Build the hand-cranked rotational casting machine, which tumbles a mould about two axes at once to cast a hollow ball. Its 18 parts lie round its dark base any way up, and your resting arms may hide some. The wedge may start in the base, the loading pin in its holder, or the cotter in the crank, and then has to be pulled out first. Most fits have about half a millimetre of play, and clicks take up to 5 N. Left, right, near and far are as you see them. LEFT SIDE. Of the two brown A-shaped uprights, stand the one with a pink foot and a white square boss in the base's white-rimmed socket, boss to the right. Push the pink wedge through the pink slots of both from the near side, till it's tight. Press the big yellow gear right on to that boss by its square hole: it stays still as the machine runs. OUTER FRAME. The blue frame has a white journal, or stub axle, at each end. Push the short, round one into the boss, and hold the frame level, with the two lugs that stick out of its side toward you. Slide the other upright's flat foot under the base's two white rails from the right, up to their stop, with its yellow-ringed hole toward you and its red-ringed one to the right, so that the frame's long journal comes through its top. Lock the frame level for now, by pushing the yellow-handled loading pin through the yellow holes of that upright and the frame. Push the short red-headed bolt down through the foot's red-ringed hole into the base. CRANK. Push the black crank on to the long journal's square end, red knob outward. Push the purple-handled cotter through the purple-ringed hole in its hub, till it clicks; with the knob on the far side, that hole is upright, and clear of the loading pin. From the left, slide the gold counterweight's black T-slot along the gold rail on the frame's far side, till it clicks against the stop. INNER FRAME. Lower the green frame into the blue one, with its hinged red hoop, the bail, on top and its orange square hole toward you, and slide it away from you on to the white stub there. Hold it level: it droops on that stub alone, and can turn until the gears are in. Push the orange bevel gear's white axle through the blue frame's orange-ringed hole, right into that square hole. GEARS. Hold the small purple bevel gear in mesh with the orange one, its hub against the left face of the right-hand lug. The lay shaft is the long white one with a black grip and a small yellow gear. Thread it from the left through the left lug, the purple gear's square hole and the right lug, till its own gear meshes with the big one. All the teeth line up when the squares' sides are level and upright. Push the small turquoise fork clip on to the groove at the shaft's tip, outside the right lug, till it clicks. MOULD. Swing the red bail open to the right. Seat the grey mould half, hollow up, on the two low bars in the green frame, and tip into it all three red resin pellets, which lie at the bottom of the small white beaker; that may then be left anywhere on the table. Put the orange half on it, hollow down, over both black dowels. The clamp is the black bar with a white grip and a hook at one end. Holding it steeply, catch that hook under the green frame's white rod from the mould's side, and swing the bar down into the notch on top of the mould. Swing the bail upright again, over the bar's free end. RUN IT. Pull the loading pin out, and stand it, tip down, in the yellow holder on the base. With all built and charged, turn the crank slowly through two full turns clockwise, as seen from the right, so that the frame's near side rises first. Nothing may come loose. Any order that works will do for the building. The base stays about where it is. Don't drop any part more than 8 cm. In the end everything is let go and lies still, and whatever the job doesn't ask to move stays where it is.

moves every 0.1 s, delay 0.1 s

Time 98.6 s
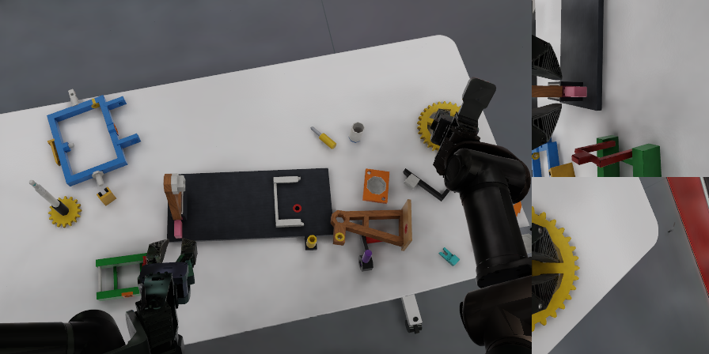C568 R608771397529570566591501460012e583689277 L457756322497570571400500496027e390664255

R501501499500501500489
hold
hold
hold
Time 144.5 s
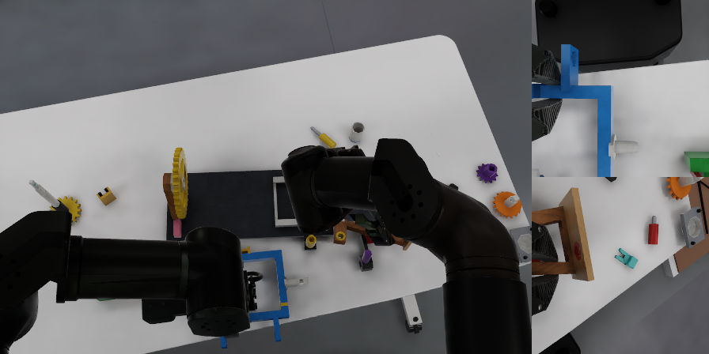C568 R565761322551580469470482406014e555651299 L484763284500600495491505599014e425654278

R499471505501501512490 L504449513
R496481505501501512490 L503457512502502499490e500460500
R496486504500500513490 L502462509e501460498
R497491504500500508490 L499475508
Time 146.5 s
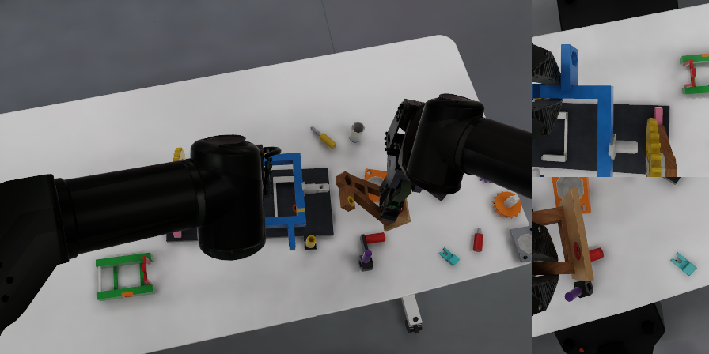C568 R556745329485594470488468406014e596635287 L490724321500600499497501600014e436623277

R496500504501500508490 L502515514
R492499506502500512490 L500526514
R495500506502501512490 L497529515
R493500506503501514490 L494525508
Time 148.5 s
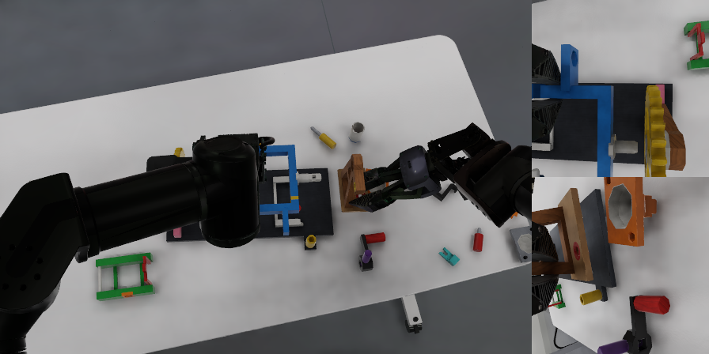C568 R541750339422561486503482402014e603661279 L488738330500600500497500600014e436640280

L502501498
R498499500
L499499502
hold
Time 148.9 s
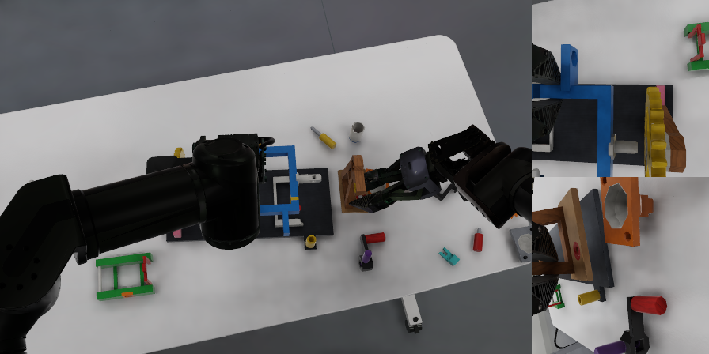C568 R541750339421560486503482402014e603661279 L488738329501600499497501600014e436642280

hold
hold
hold
hold
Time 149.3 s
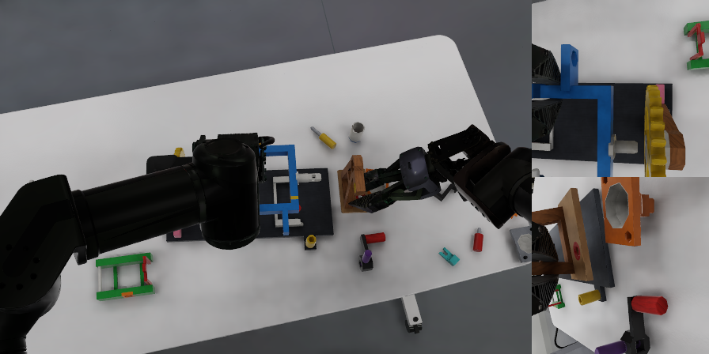C568 R541750339421560486503482402014e603661279 L488738330501600499497501600014e435642280

hold
L497500500
L494500500501500501490
L495500500
L497500501
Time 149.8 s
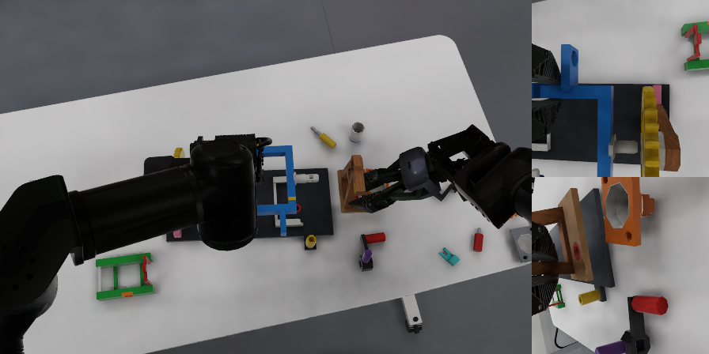C568 R541750339421560486504482402014e603661279 L487738329500600499497501600014e435642280

L496500502
L496499502e494505500
L497499501e494506500
L499501499
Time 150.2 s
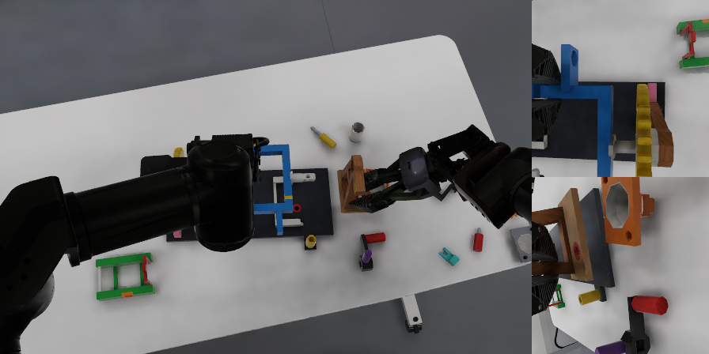C568 R541750339421560486504482402014e603661279 L486738330499600500497500600014e433643280

L496500500
L494500500
L495500500
L494500500
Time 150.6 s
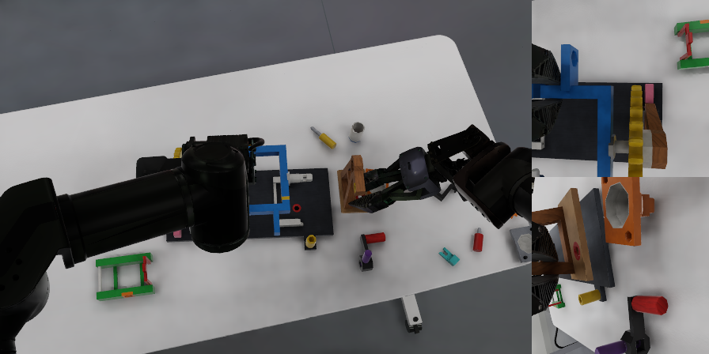C568 R541750339421560486504482402014e603661279 L484738330500600500497500600014e431643280

L493500500
L494500500
L494500500e493505499
L493500500e491505498
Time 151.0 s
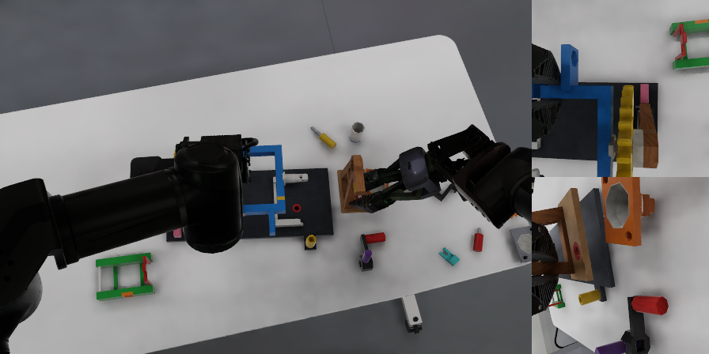C568 R541750339421560486504482402014e603661279 L482738330500600500497500600014e429643279

L495501500500501499490
L498500500
hold
hold
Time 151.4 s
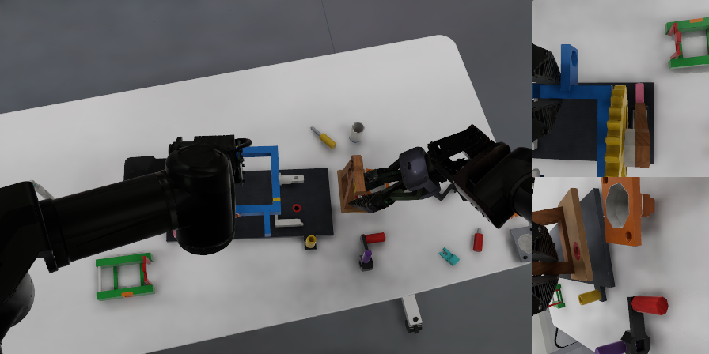C568 R541750339421560486504482402014e603661279 L480738329500600500498500600014e427644279

hold
hold
hold
L500501501500499500490
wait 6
L500500500
hold
hold
hold
hold
R488504500
R475509500
R470514498
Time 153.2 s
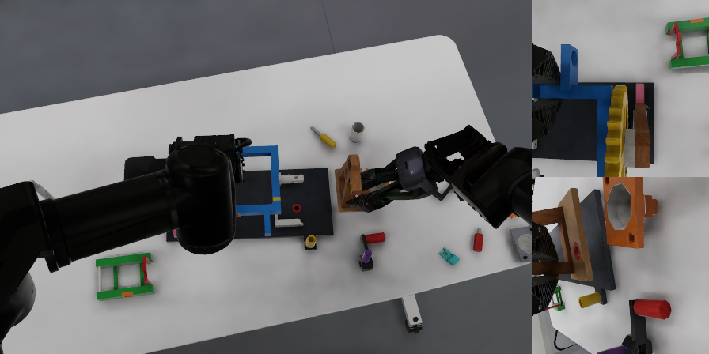C568 R538751340421560487503483401014e602662280 L480738330501600500497500600014e427645279

R476516497
R483515497
R487512499
R489510500
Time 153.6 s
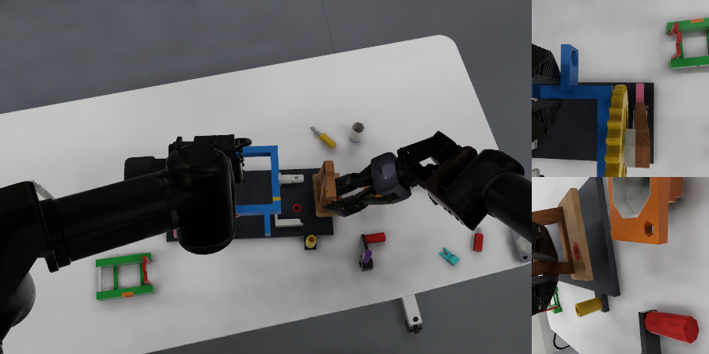C568 R528756339421560486504483402014e598664283 L480738330501600500497500600014e427645279

R493507499
R496507499
R498508499
R498509499
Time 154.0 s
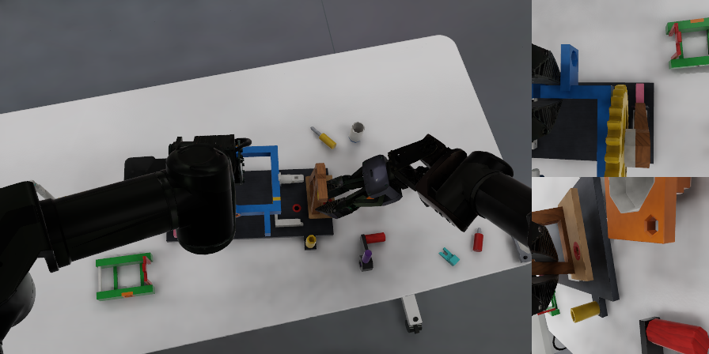C568 R525759339421560486504483402014e595666284 L480738330501600500497500600014e427645279

R498508500
R498508500
R498507500
R499505499
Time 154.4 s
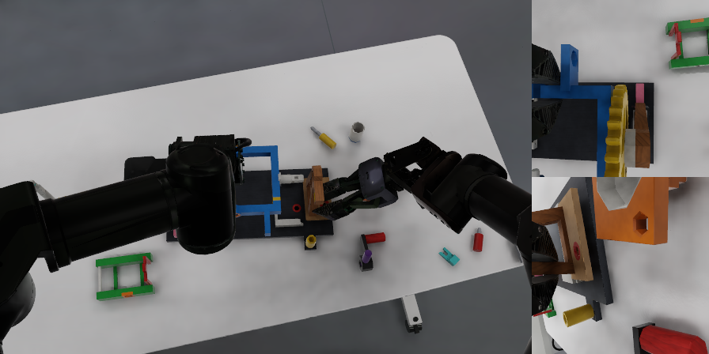C568 R524761339421560486504483402014e594668284 L480738330501600500497500600014e427645279

R500502499
hold
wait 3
R499503500
R498506500
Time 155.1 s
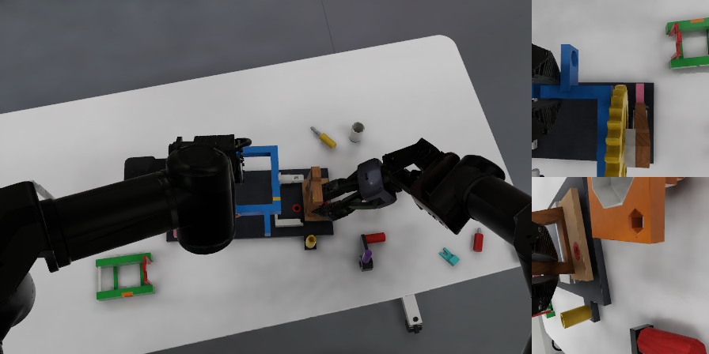C568 R524762338421560486504483402014e593669284 L480738330501600500497500600014e427645279

R497505500500501499490
R498502500
R499500499
R499500500
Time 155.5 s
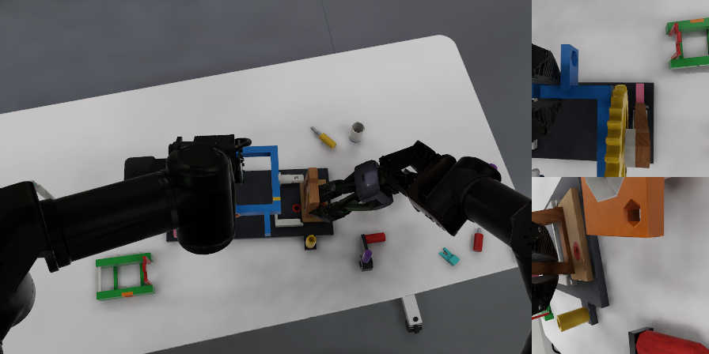C568 R523763338421560487503483402014e592669284 L480738330501600500497500600014e427645279

hold
R498500500
R498500500
R497500500
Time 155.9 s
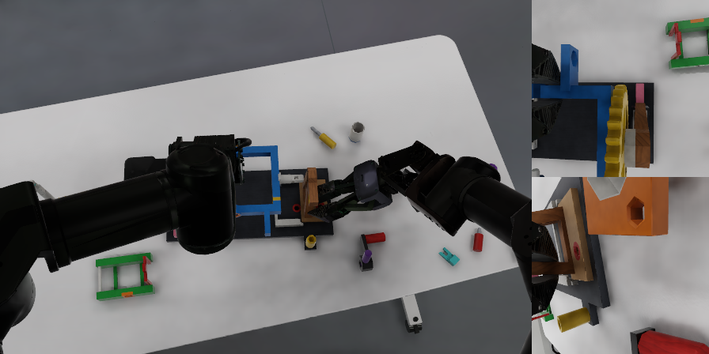C568 R522763338421561487502483402014e592669284 L480738330501600500497500600014e427645279

R497500500
R495500499
R494500500
R493500500
